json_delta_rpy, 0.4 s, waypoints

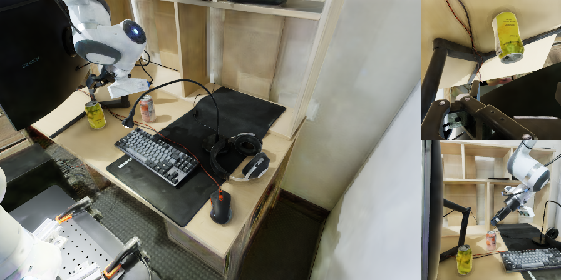R 495 316 226, -1 71 -70, -98 14 16, 88. Camera 94 -466 628, 62 44 -65, 58 -82 0

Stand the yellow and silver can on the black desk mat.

{"arm": {"position": {"x": -18.9, "y": 62.8, "z": -73.7}, "rotation": {"roll": 2.0, "pitch": -9.5, "yaw": 9.3}}}
